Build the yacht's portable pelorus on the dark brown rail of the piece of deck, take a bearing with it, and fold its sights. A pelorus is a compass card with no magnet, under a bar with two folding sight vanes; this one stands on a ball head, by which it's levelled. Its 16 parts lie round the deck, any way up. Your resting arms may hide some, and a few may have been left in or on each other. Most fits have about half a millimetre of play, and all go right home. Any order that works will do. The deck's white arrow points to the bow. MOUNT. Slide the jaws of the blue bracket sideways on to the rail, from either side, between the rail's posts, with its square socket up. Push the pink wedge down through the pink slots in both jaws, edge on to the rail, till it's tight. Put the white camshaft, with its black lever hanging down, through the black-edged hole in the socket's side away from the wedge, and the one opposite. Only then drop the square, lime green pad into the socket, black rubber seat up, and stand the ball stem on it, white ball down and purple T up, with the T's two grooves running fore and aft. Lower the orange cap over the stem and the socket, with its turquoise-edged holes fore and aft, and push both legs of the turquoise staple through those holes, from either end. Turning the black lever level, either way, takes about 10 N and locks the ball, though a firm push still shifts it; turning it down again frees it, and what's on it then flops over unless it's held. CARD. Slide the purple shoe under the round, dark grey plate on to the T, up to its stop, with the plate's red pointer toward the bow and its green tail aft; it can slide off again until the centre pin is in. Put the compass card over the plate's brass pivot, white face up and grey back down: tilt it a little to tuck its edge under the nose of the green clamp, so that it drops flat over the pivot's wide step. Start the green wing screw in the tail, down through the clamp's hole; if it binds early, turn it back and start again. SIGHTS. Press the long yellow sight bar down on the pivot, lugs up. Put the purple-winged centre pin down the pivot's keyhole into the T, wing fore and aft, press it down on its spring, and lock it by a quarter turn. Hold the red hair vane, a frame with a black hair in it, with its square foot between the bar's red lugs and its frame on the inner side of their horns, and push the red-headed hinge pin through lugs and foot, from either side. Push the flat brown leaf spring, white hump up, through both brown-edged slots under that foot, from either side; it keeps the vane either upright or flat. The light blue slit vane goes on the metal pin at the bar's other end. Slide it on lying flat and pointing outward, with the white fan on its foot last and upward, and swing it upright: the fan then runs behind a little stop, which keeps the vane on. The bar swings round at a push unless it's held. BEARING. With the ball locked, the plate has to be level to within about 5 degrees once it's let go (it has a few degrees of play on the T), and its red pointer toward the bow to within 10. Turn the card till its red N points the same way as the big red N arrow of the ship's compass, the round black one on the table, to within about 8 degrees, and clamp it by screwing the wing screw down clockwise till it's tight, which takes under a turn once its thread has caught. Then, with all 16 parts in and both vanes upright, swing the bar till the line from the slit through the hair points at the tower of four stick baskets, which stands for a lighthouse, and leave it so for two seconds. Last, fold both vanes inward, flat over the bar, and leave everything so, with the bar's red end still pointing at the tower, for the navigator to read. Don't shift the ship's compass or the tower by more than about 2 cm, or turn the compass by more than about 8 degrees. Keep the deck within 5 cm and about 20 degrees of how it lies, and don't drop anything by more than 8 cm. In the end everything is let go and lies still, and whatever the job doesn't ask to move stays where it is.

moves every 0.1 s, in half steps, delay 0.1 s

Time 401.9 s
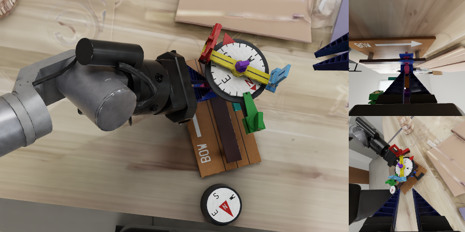C578 R577659299425565490537555575035e653610250 L540692296568571518475499597012e443614246

L500500500500500500490
hold
hold
hold
hold
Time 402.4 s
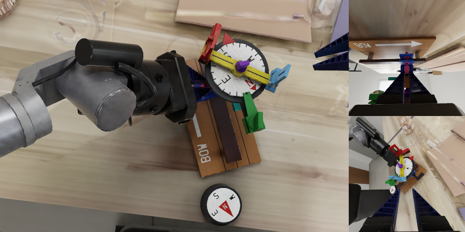C578 R577659299425565490537555575035e653610250 L540692296568571518474499597012e443614246

L500502500
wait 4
L500502500499500503514
L500502500499500503508
L500502500500500500505
hold
hold
hold
